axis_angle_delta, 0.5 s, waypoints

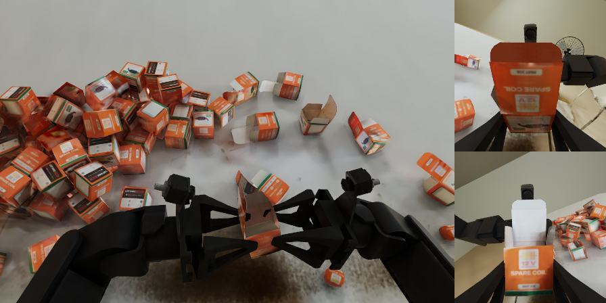R 482 -1 186, -1 99 17, 93 7 -37, 47. L 477 42 183, 7 -100 -4, -93 -8 35, 47. Camera 361 88 579, 53 -5 -84, -4 -100 4

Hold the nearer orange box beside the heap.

right position: 0.0 0.0 -0.1; rotation: -0.48 -0.71 0.52 0.1; gripper: 6.2
left position: 0.1 0.0 0.0; rotation: 0.28 0.47 0.84 0.3; gripper: 4.1
